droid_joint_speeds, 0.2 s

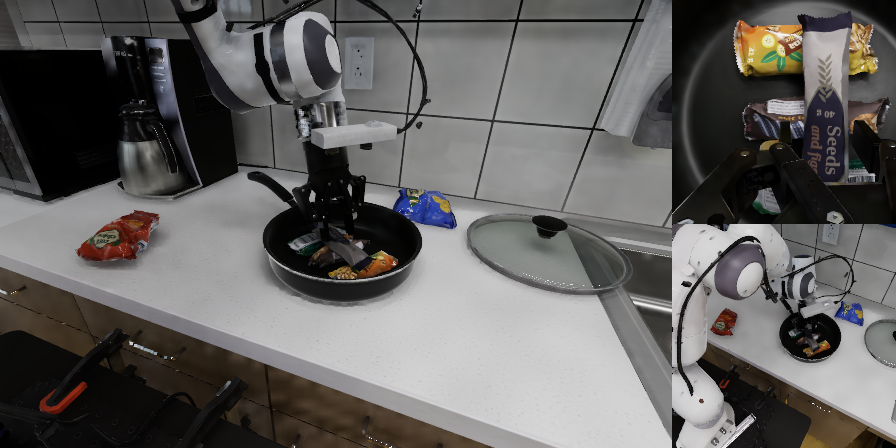R joints -13 21 2 -124 -24 134 -49, 500 -149 56, -20 -25 -95, -81 59 1, 49. Camera 15 -318 347, 83 30 -47, 34 -94 2

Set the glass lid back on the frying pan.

[-0.01, -0.03, 0.02, 0.00, 0.01, -0.03, -0.01, 0.45]
